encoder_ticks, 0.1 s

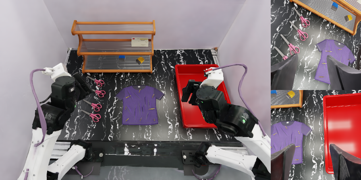R joints 53 52 77 -57 45 30, 217 -196 352, 93 4 -37, 1 -100 -9, 64. L joints -17 50 77 -58 -22 -36, 232 281 333, 87 13 -47, 32 -88 36, 54. Camera -142 32 947, 51 2 -86, 2 -100 -1
2654,2644,2927,1403,2561,2391,64,1857,2616,2919,1389,1799,1637,54

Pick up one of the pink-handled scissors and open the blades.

2671,2682,2905,1405,2544,2459,59,1890,2624,2872,1346,1821,1564,48
